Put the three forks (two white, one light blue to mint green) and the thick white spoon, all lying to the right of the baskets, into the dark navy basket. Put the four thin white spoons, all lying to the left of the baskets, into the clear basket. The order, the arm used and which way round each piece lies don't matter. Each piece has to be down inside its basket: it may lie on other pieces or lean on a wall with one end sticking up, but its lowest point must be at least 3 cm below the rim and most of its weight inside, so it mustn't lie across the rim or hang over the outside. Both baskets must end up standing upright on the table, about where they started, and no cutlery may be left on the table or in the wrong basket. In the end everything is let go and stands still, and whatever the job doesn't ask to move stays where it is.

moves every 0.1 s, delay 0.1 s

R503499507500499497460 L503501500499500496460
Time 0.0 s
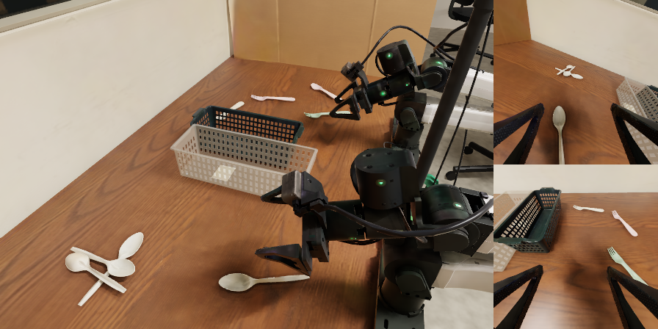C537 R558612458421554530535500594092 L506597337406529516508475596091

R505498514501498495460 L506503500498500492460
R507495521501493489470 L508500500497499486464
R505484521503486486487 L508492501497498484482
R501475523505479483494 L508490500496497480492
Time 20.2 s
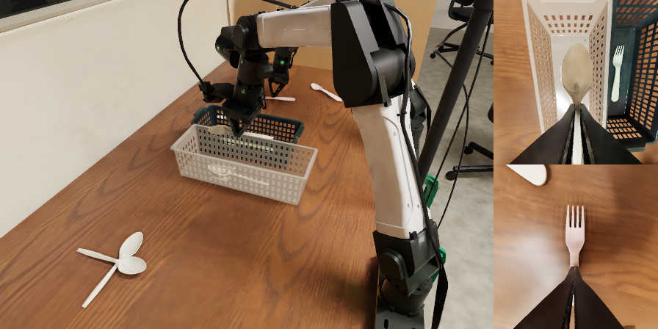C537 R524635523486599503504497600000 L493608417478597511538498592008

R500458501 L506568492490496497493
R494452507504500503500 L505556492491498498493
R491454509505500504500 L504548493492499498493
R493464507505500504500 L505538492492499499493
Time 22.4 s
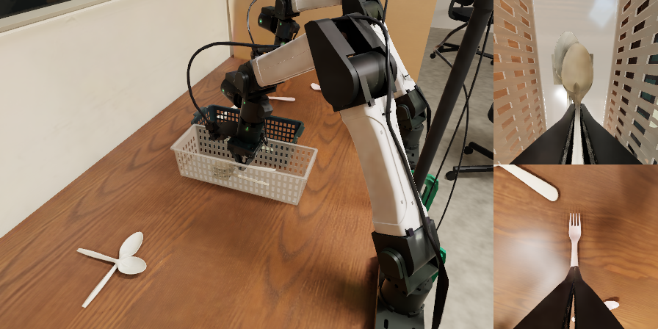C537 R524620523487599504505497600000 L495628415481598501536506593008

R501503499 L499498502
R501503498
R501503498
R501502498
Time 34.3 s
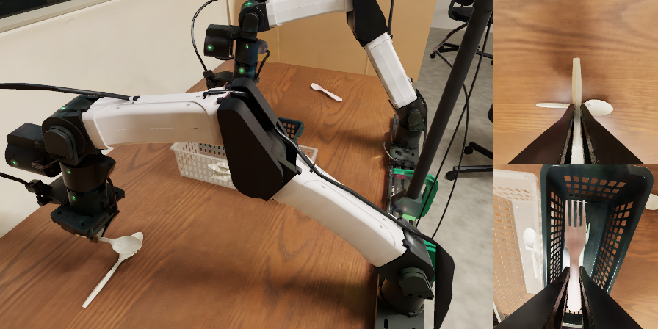C537 R492616441490599501527501596015 L431621350481598503538504592009

R505557505503506494490 L527472539501499504492
R506545506503504495490 L530464544502498505492
R504527506503503497490 L532465544502496505492
R503517505503502497490 L533470543501495504492
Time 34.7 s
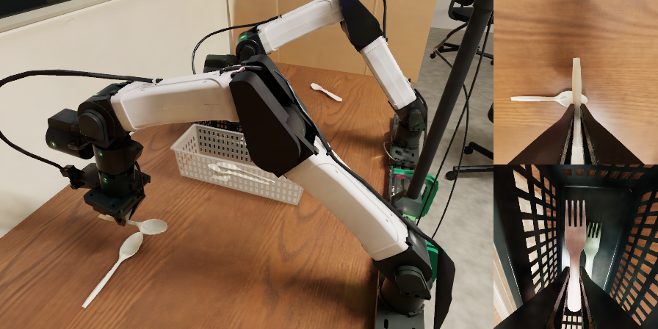C537 R493629441492600502531501595015 L440618362482598504540504591009

R503512506503502497514 L534475542501495503492
R502511506503502497513 L534476542501495503492
R502498505503502497510 L534476542501494503492
R502485505503502497500 L534475542501494503492
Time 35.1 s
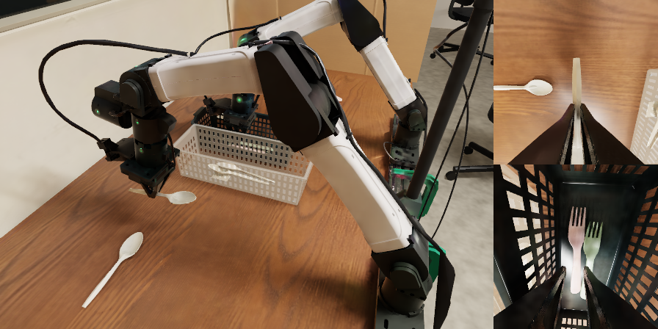C537 R493630441493600502531500595027 L451614377482598503541505591009

R502461508503502499500 L536474541501494503492
R498441511503503502500 L537475539501494502492
R511439528503505504500 L537476539502494502492
R522441544503508507500 L535475539502494503492
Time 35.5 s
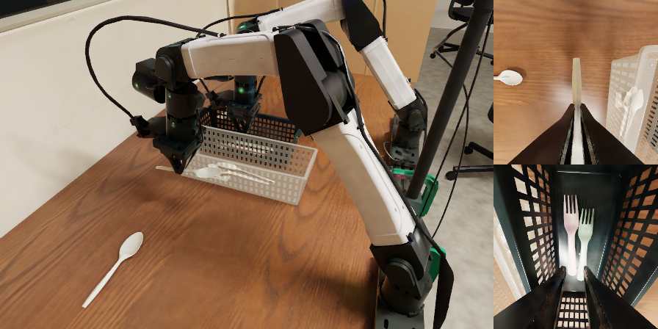C537 R498620442500600503533497594027 L465611394483599502541505591009

R540455561503512507512 L534476541502494504492
R553471566503513504512 L532475543503494504492
R557486565503513502506 L528483541504494505492
R556492564503513501500 L525495538504494504492
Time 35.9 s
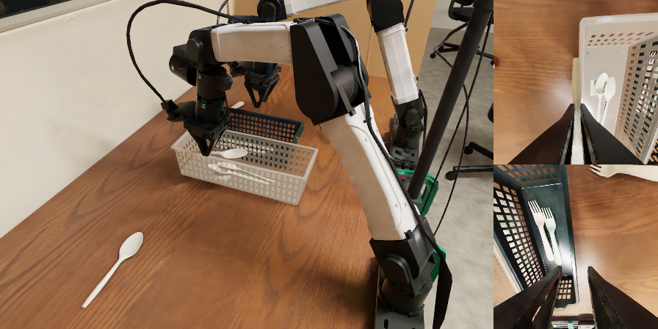C537 R513610463496600504549498587038 L478608408483599501540506591009

R556492563504513501500 L518513527502494503492
R556491563504513502500 L512526519501494502492
R556490562504513502500 L507540506499495500492
R556491562504514502500 L505546499497496499492
